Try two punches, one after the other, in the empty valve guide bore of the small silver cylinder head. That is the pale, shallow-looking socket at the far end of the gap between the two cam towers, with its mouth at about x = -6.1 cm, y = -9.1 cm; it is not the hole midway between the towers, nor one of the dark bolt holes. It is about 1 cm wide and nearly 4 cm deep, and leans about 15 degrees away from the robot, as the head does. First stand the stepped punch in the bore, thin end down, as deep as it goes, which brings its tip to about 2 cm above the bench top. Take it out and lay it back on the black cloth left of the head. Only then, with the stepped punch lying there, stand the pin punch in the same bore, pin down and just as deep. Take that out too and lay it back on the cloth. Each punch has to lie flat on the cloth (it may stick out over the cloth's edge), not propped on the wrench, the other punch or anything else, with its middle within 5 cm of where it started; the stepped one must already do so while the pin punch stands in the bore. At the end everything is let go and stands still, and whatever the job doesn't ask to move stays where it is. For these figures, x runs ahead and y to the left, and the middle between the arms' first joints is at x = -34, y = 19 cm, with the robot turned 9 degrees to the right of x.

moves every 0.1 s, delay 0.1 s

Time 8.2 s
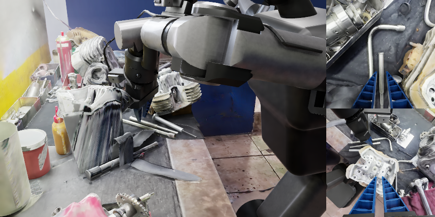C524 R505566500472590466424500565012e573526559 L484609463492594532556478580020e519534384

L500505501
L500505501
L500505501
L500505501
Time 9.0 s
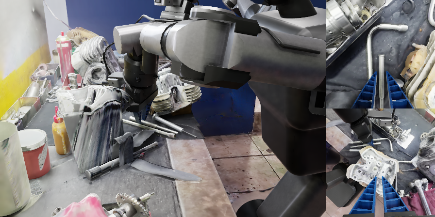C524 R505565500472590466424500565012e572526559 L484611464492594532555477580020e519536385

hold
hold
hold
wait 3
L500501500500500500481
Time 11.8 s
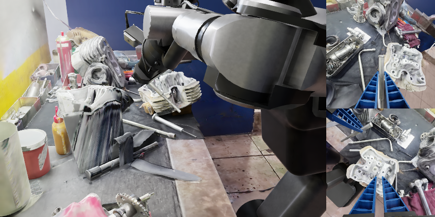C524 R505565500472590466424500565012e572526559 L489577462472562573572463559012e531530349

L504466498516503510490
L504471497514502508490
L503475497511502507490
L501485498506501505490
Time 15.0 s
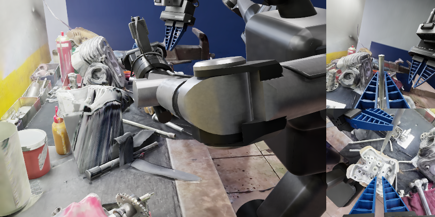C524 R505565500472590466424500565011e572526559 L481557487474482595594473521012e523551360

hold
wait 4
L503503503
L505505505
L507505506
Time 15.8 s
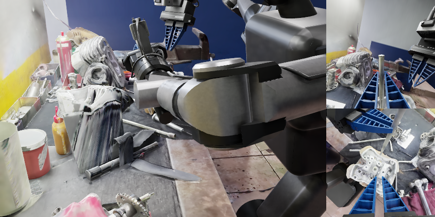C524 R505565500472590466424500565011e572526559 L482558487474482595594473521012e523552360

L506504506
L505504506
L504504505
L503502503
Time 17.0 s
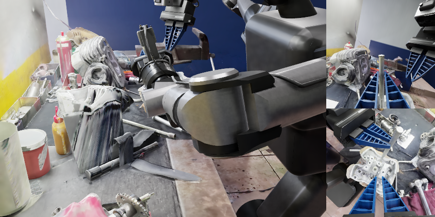C524 R505565500472590466424500565011e572526559 L486563491474482595594473521012e522557362

L502503501
L502503502
L502502502
L501502500
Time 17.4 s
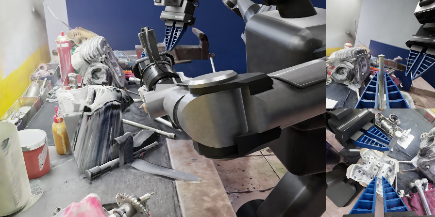C524 R505565500472590466424500565011e572526559 L487564492474482595594473521012e522558363

L501503500
L501504500
L501504500
hold
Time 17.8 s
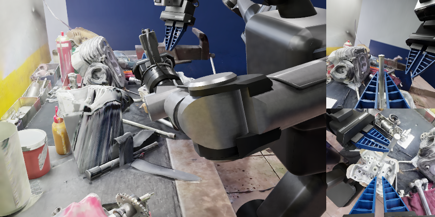C524 R505565500472590466424500565011e572526559 L488566492474482595594473521012e522559363

hold
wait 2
L500501500
L501502501
L501503501
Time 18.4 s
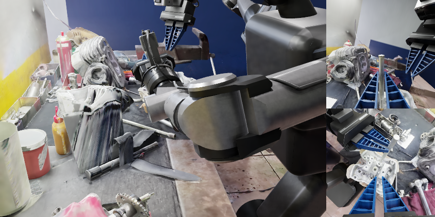C524 R505565500472590466424500565011e572526559 L488566492474482595594473521012e522559363

L501504500
L500503499
L501503500
L501503500
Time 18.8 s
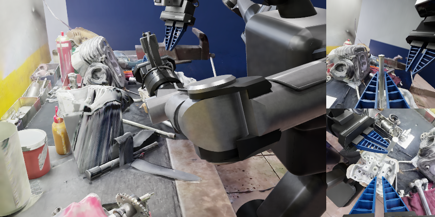C524 R505565500472590466424500565011e572526559 L488567492474482595594473521012e522560363

L501505500
L501504500
L501504500
L501504500
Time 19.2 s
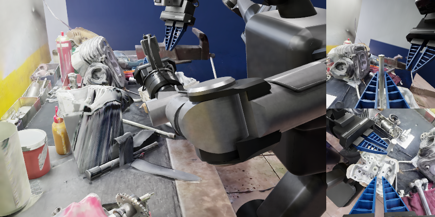C524 R505565500472590466424500565011e572526559 L489569492474482595594473521012e523561363

L501504500
L501504500
L501504500
L501503500
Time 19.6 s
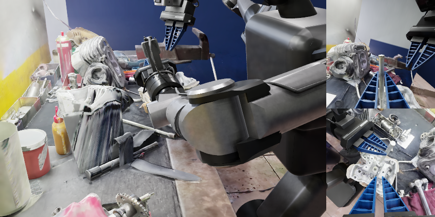C524 R505565500472590466424500565011e572526559 L489571492474482595594473521012e523562364

L501503500
L501503500
L501504500
L501504500
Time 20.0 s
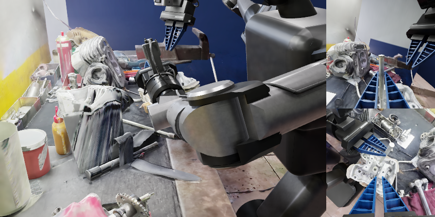C524 R505565500472590466424500565011e572526559 L489572492474482595594473521012e523562364

L501504500
L501504500
L501504500
L501504500
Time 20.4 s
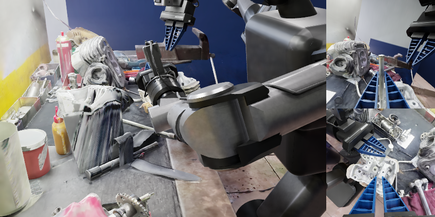C524 R505565500472590466424500565011e572526559 L490573492474482595594473521012e523563364

L501504500
L501504500
L501504500
L501504500
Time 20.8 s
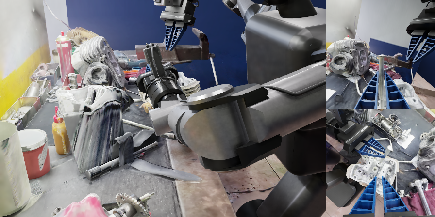C524 R505565500472590466424500565011e572526559 L490575492474482595594473521012e523564364

L501504500
L501504500
L502504500
L502504500
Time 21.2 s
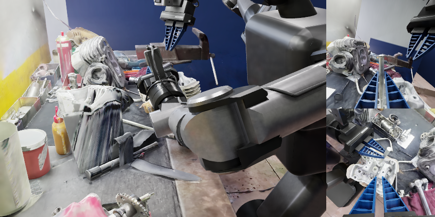C524 R505565500472590466424500565011e572526559 L490576492474482595594473521012e523565364

L502505500
L502507500
L502508501
L502507501
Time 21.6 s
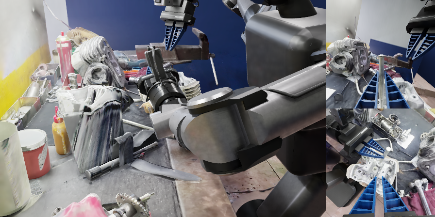C524 R505565500472590466424500565011e572526559 L491576492474480594594473521012e524566364

L500500500500500500490
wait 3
L500501500500500500525
L500501500500500500525
L500501500500500500518
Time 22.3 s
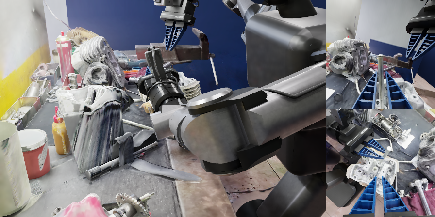C524 R505565500472590466424500565011e572526559 L491576492474480594594473521025e524566364

hold
hold
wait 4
L500499502
L499499503
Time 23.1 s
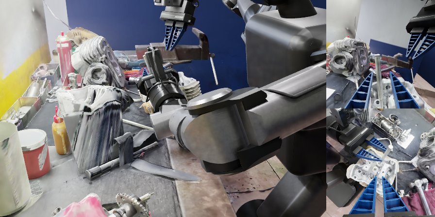C524 R505565500472590466424500565011e572526559 L491577492474480594594473521035e524566365

L499499504
L499499502
L500498501
hold
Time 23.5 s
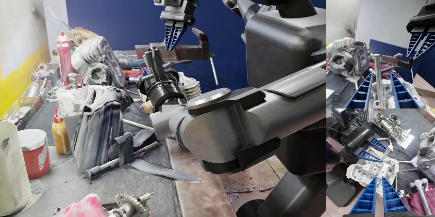C524 R505565500472590466424500565011e572526559 L491576493474480594594473520035e523566365

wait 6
L499500500500500500465
L499500500500500500465
L500500500500500500480
L500500500500500500490
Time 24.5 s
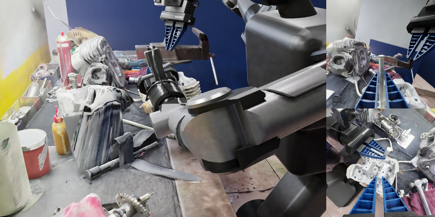C524 R505565500472590466424500565011e572526559 L490576493474480594594473521012e523566365

L500500500500500500489
L500500500500500500489
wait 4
L499496500
L497491500
L495482500
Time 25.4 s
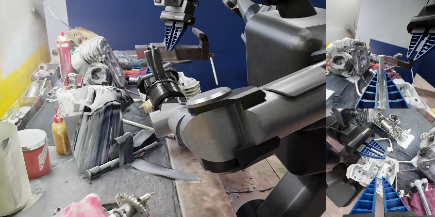C524 R505565500472590466424500565011e572526559 L490576493474481595594473521012e523565365

L494476500
L493471500
L492470500
L485469489499500500490
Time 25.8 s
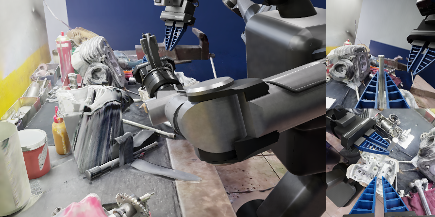C524 R505565500472590466424500565011e572526559 L487567493474481595594473521012e522560364

L479469479498501499490
L485480484
L495494496
hold
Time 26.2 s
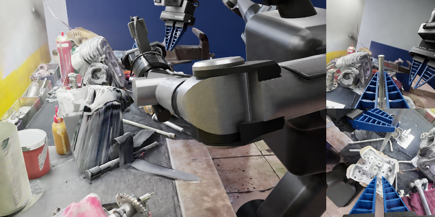C524 R505565500472590466424500565011e572526559 L481557488474482595594472521012e522551360

hold
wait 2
L500500499e501500498
L500499495497500498490e502496493
L500499490493499495490e505491486
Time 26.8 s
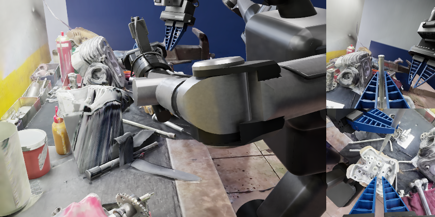C524 R505565500472590466424500565011e572526559 L482558487474485595594471521012e523550359

L501497485491499493490e508486482
L504497481489499492490e510483479
L506497476488499492490e513481476
L511498473487499491490e516480475
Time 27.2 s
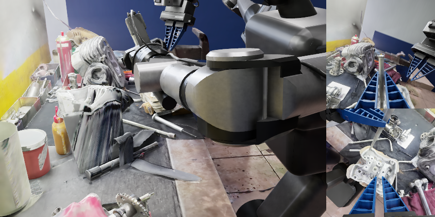C524 R505565500472590466424500565011e572526559 L482559481472502596590465527012e526545352

L513500471485498492490e518480476
L515501470486497493490e518481478
L514502470487496495490e518483480
L512504473488497496490e516486484
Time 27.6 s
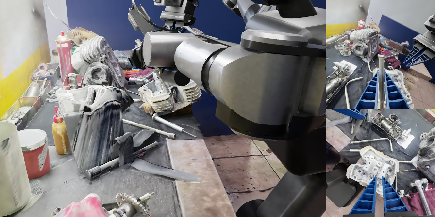C524 R505565500472590466424500565011e572526559 L488561467469529591583461540012e534537342

L510503478491497497490e513489488
L506501487495498499490e508494493
L503500495e503498497
hold
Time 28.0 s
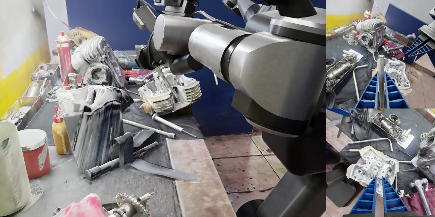C524 R505565500472590466424500565011e572526559 L491562461468537587581462546012e538534338

hold
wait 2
L499506500497500498490
L497512501494499496490
L496513503493499496490
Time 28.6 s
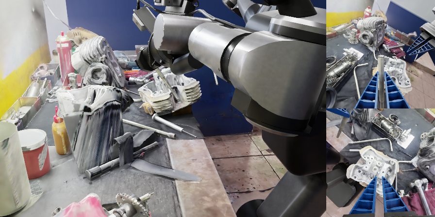C524 R505565500472590466424500565011e572526559 L491564461469542585579462548012e537533339

L498508503496500498490
L499508502496500497490
L498513502494499496490
L497514503493499496490
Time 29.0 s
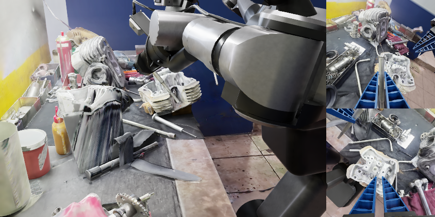C524 R505565500472590466424500565011e572526559 L490568461470549582577462551012e535532342

L497514503493500496490
L497510502495500497490
L498511502495499497490
L497513502493499496490
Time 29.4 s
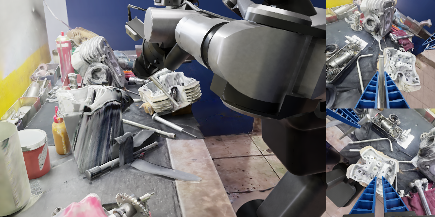C524 R505565500472590466424500565011e572526559 L489574462472557577575463555012e532531347

L497514503493500496490
L497513503493499496490
L498511502494499497490
L498511503495500497490
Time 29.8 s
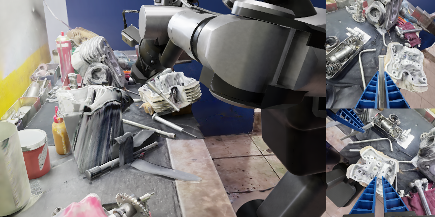C524 R505565500472590466424500565011e572526559 L488579463474566570572465560012e529530353

L498514502494500496490
L498515502493499496490
L497513502493499496490
L498511502495500497490
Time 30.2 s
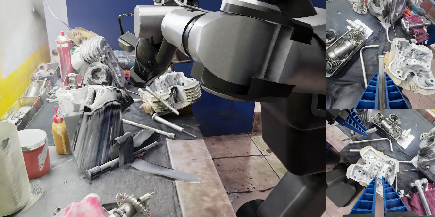C524 R505565500472590466424500565011e572526559 L487585463478574564570467563012e526530358

L498511502495499497490
L498514502493499496490
L498514503493500496490
L498514502493499496490
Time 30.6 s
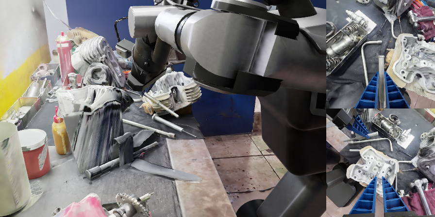C524 R505565500472590466424500565011e572526559 L486591464482581556567469567012e523530365

L498512502495499497490
L498512502495500497490
L498514501493499496490
L498514502493499496490
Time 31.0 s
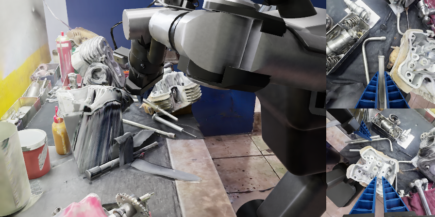C524 R505565500472590466424500565011e572526559 L485596464485587548565472571012e521531372

L498514502494500496490
L498513502494499496490
L499512502495499497490
L499510502496500497490
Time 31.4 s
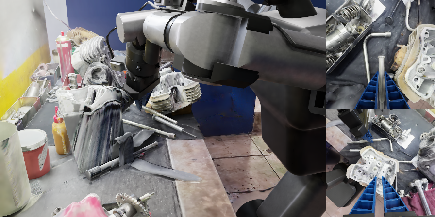C524 R505565500472590466424500565011e572526559 L484601465489590541563474573012e520532379

L499510500496500497490
L499509501496499498490
L499508501496499498490
L500507501497500498490
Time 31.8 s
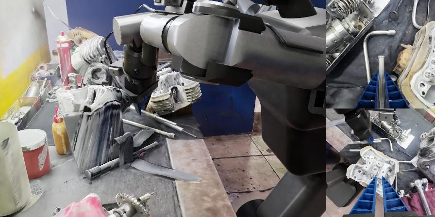C524 R505565500472590466424500565011e572526559 L484605465492593536562476575012e519534384

L500507500497500498490
L500505500
L499504501
L499504501
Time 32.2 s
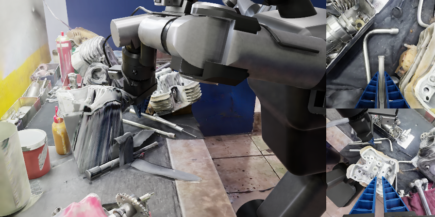C524 R505565500472590466424500565011e572526559 L483607466494594533561478576012e519535387

L499505501
L498505501
L498505501
L499505501
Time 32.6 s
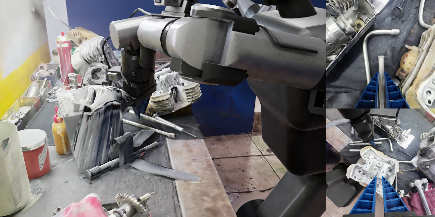C524 R505565500472590466424500565011e572526559 L483608466494594533561478576012e519535388

L499505501
L499504500
L499504500
L499505500
